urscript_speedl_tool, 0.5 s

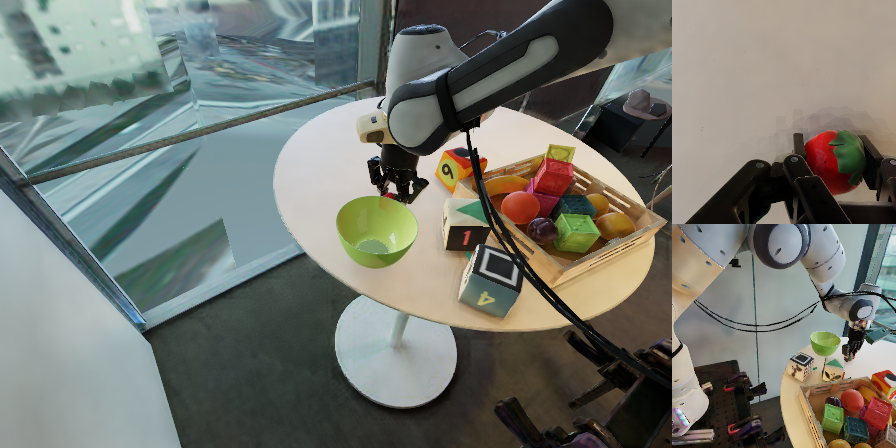R 128 485 544, 0 100 0, 74 0 -68, 42. Camera 509, 0 71 70, 100 -1 0

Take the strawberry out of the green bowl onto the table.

speedl(in_tool([-0.001, -0.004, 0.002, 0.00, 0.00, 0.00]), a=5)
rq_move(249)
